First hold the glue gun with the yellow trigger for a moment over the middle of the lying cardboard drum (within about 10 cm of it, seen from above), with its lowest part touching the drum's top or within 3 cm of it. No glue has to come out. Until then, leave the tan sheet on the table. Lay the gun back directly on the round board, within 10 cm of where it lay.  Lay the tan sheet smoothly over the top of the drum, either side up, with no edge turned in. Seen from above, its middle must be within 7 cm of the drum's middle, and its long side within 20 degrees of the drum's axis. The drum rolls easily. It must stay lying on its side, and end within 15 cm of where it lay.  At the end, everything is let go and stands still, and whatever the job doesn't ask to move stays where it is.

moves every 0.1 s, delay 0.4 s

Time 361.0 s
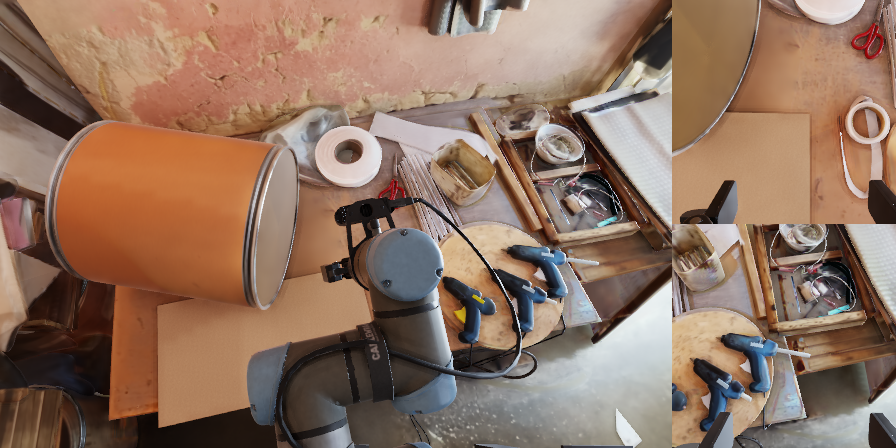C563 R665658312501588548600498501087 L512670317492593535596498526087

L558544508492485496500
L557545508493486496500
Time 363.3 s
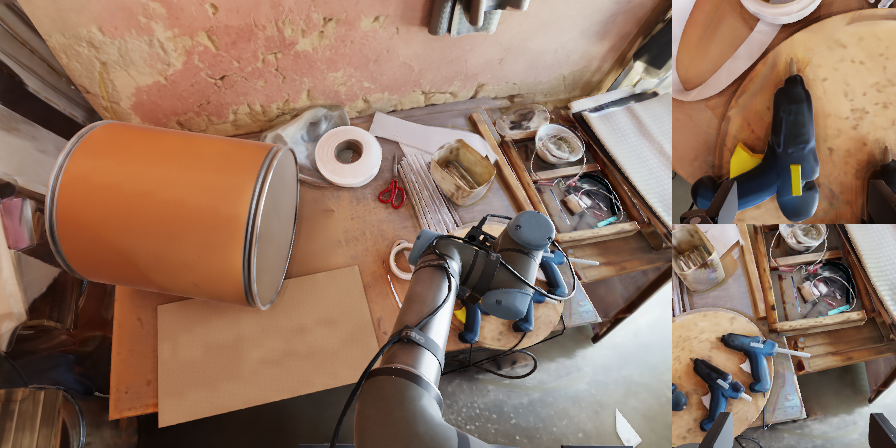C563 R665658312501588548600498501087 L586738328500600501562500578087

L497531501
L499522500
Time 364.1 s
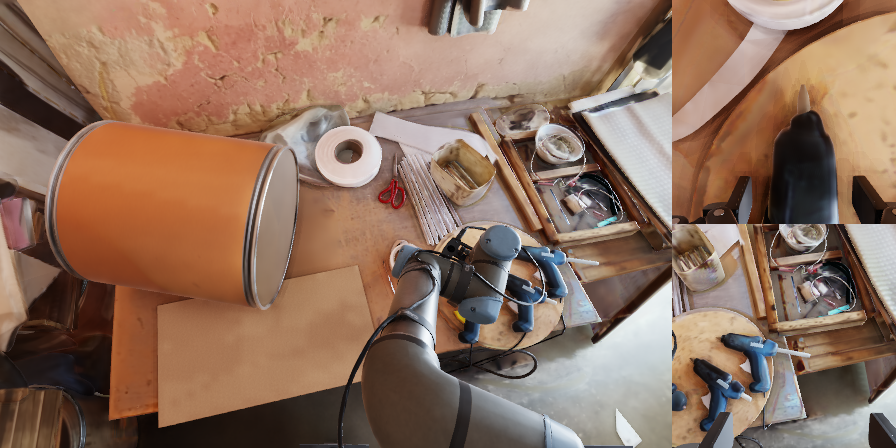C563 R665658312501588548600498501087 L581758330500600500562500578070

L499501499500500500460
L500500500500500500460
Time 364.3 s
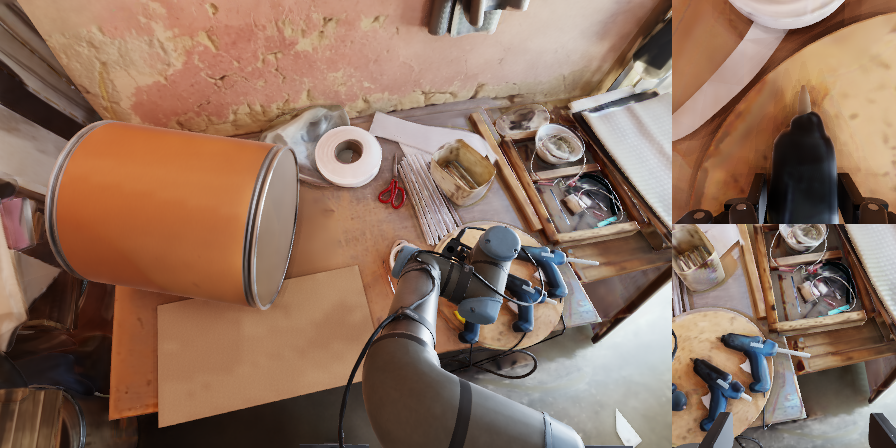C563 R665658312501588548600498501087 L581759330500600500562500579050

L500500499
L500500499
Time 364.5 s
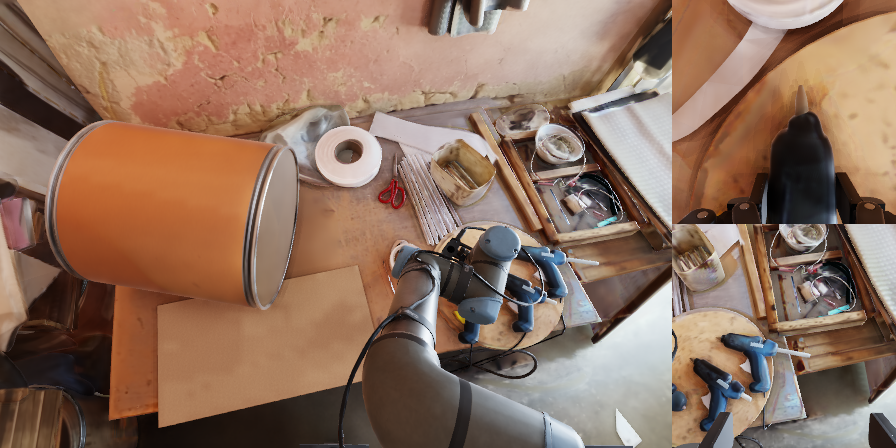C563 R665658312501588548600498501087 L581759330500600500562500579048

hold
hold
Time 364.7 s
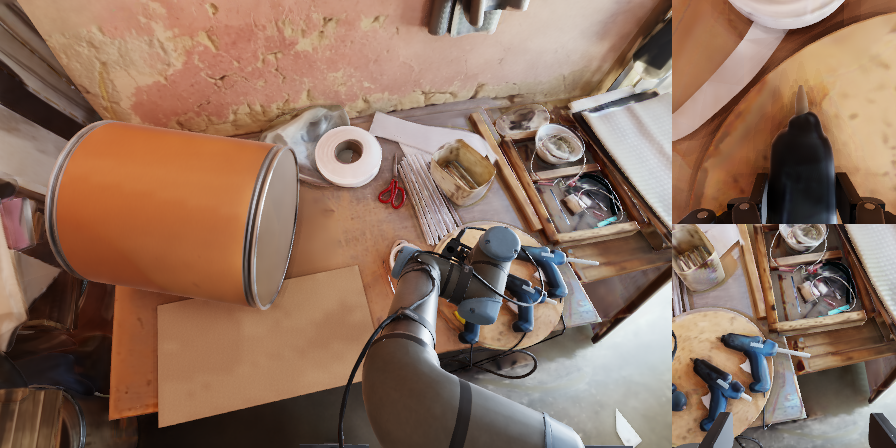C563 R665658312501588548600498501087 L581759330500600500562500579048

L500500500
hold
hold
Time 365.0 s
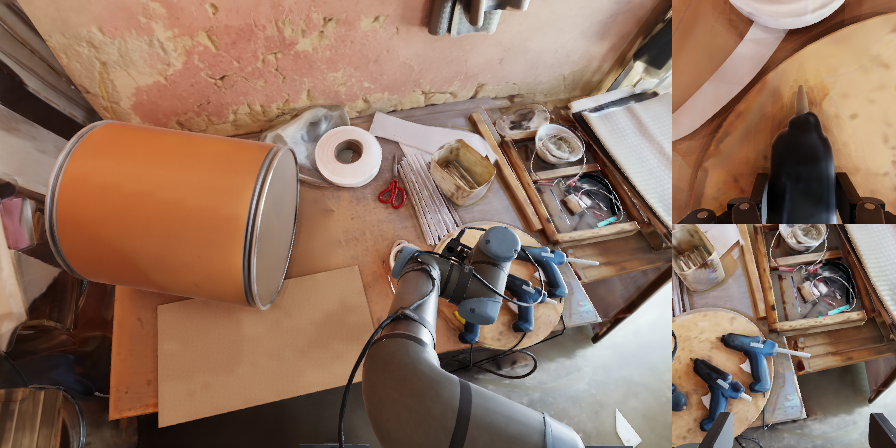C563 R665658312501588548600498501087 L581759330500600500561500579048

hold
L500494499
L500487499
L500468499
L501454498
L506439492501497500490
L511434486500494500490
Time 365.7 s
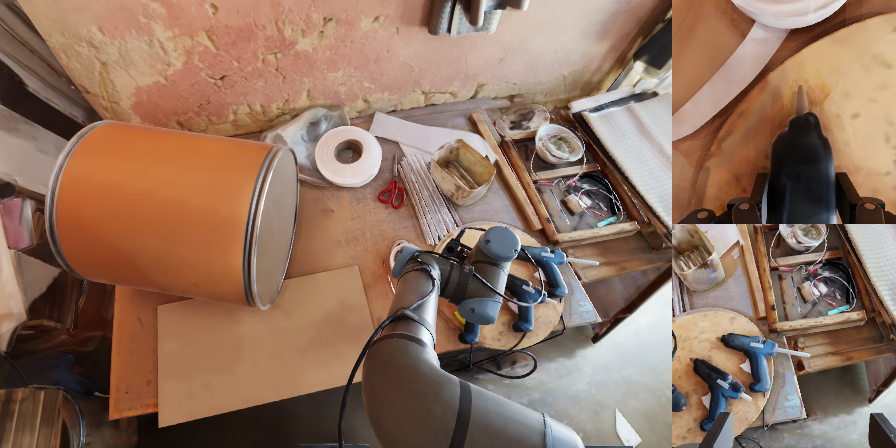C563 R665658312501588548600498501087 L581758330500600500561500579048

L519436475501487500490
L525441466501482499490
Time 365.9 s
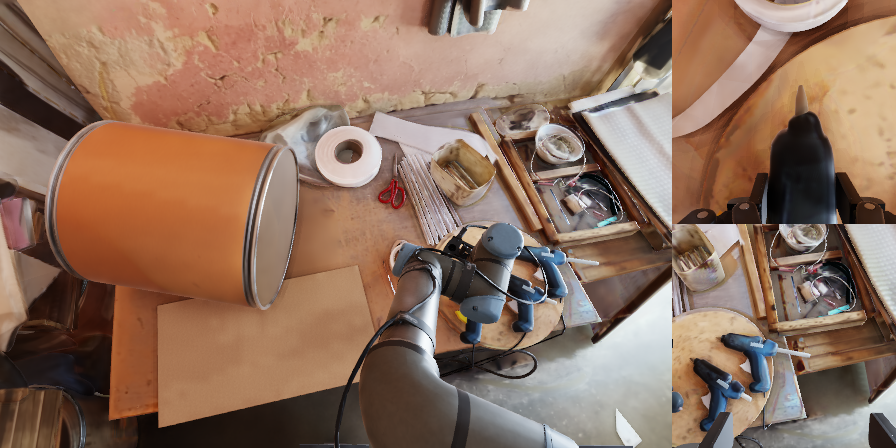C563 R665658312501588548600498501087 L581755329500600500561500579048

L529444461501478498490
L528442463501478497490
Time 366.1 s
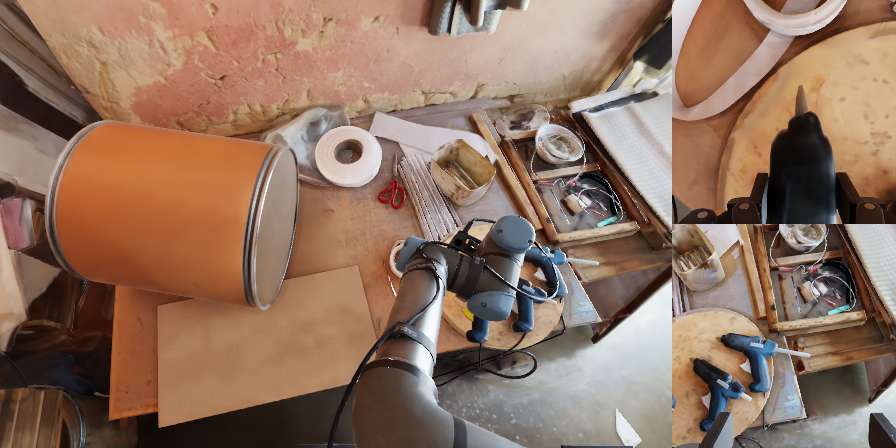C563 R665658312501588548600498501087 L582741327500600500560500580048

L524439467501480496490
L521436469502481495490
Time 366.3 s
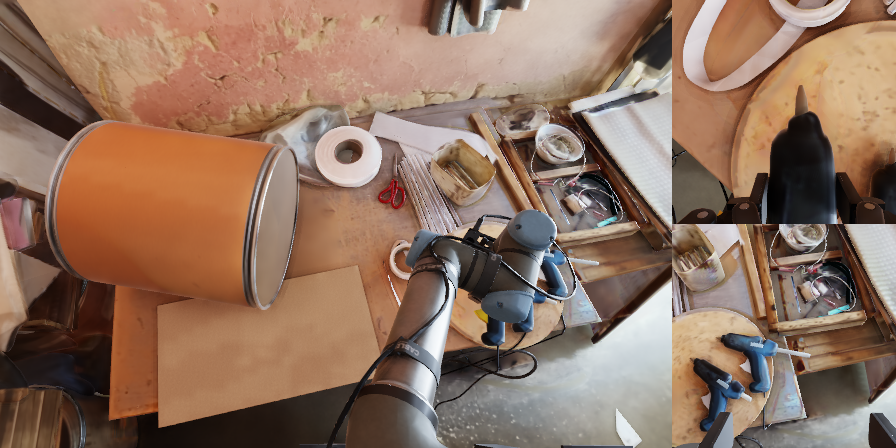C563 R665658312501588548600498501087 L584732325500600500555501583048

L516432473503482494490
L514431475503483494490
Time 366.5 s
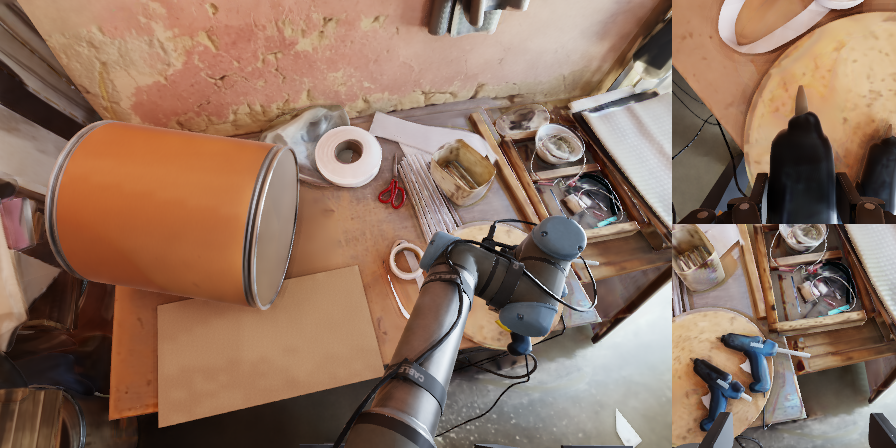C563 R665658312501588548600498501087 L589722317500600500543500590048

L511429480503484492490
L509428483504486492490
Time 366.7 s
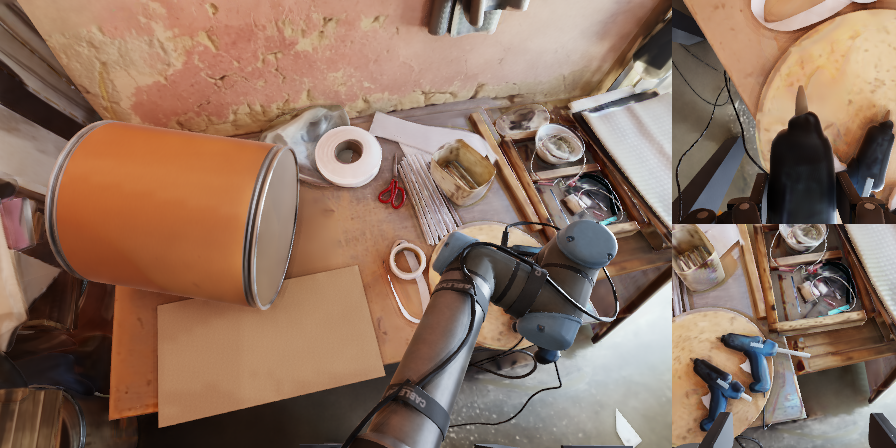C563 R665658312501588548600498501087 L594712310502600501530498595048

L505427486505487491490
L504426487505488491490
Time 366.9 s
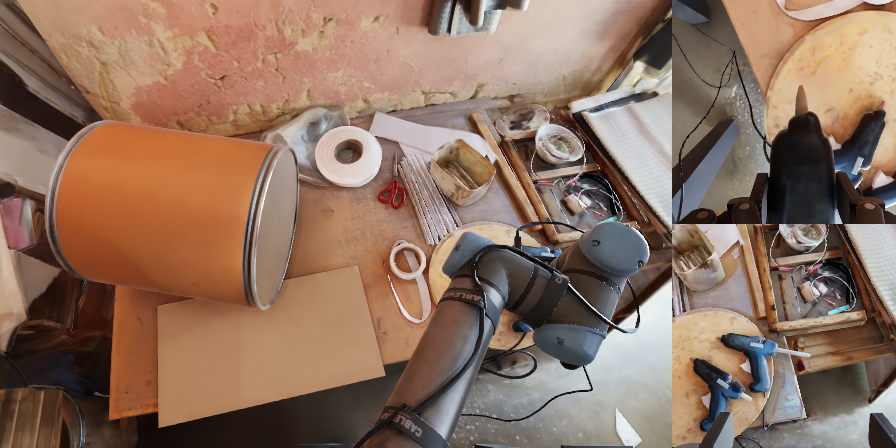C563 R665658312501588548600498501087 L598696304507600503516496599048

L502426489505488490490
L501426489505488490490
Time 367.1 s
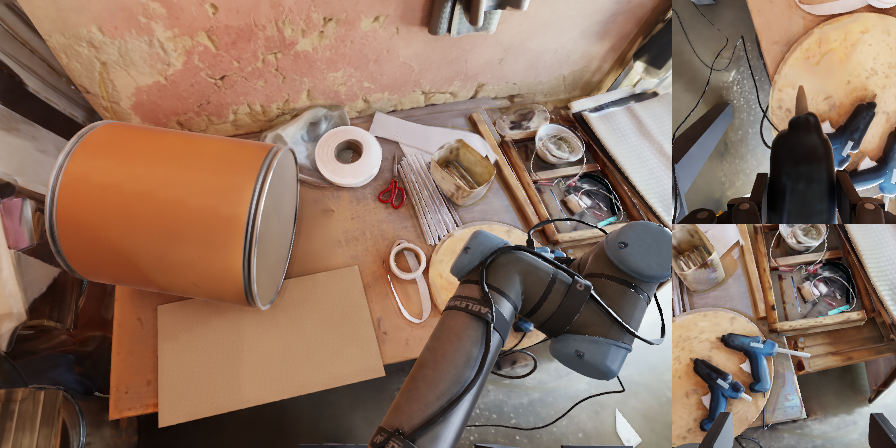C563 R665658312501588548600498501087 L599683300511599506505493600048

L501427490505488490490
L501428490505489491490
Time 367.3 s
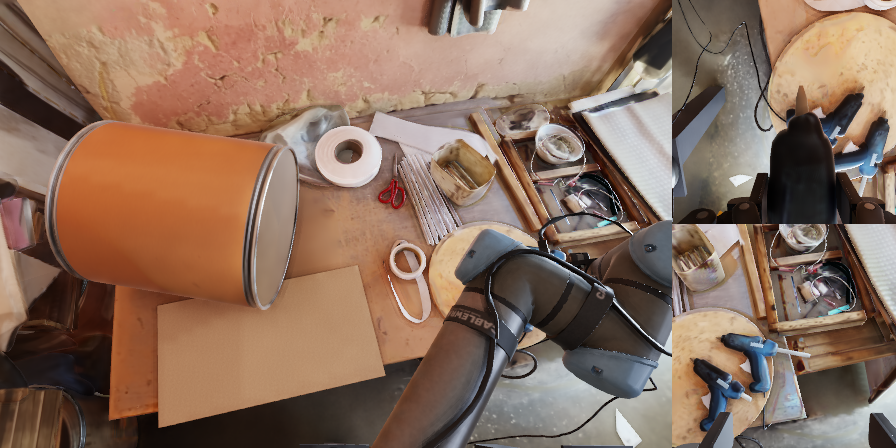C563 R665658312501588548600498501087 L600670298515598510497490599048

L501438491504490492490
L500447492503492493490
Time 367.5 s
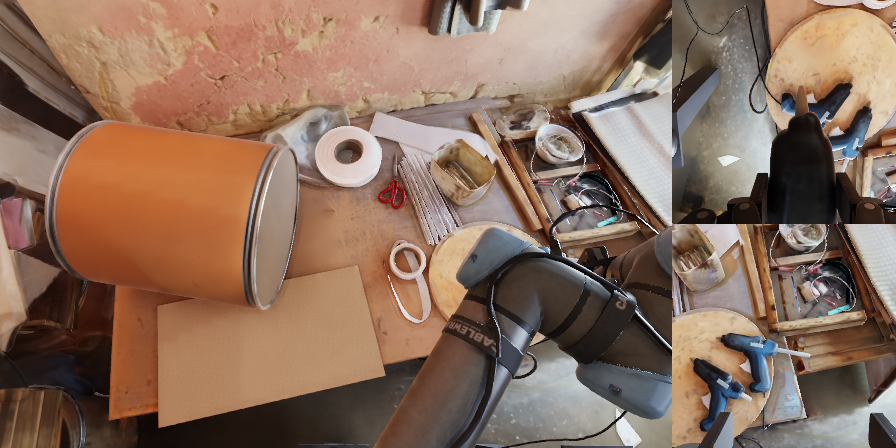C563 R665658312501588548600498501087 L601657296521597515488488599048

L500465495502494495490
L501475497502497497490
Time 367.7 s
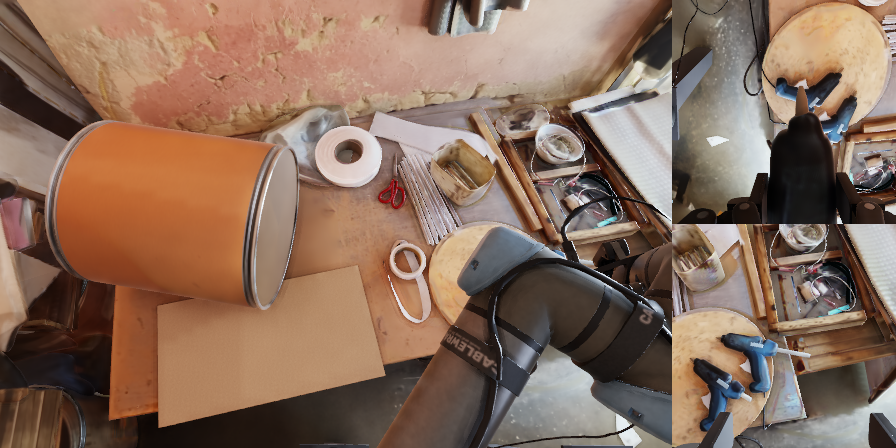C563 R665658312501588548600498501087 L601647294524595518482486597048

L500490498
L500495499
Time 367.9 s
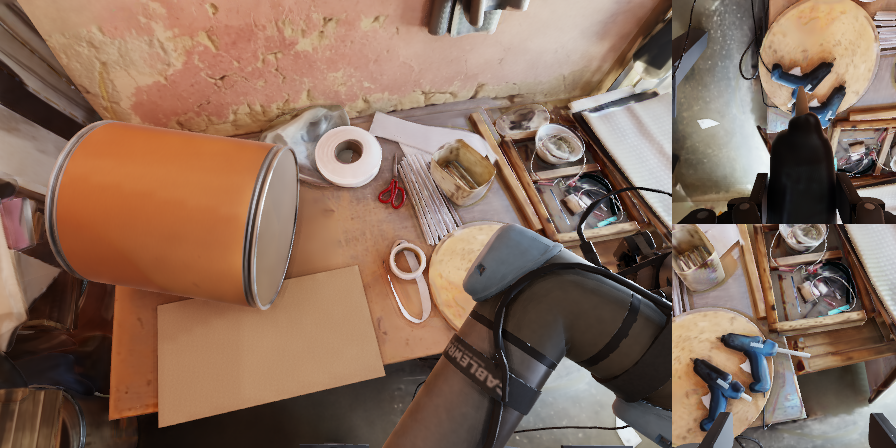C563 R665658312501588548600498501087 L601632292528593523473484595048

hold
hold
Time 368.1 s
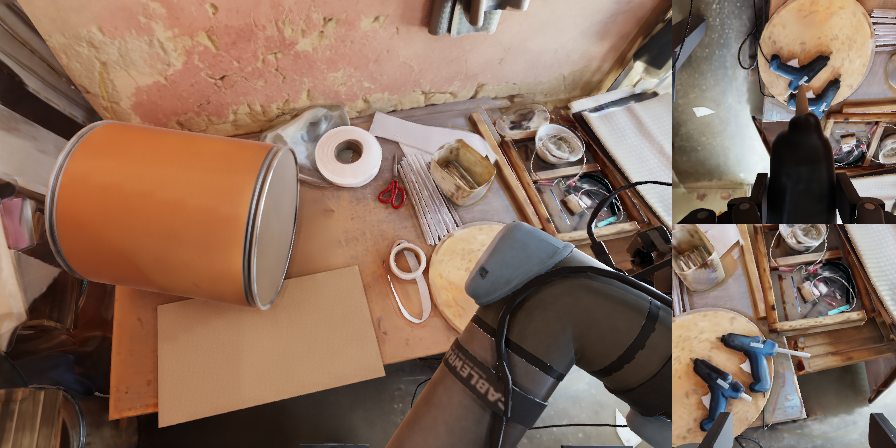C563 R665658312501588548600498501087 L601627292530592525470484594048

hold
hold
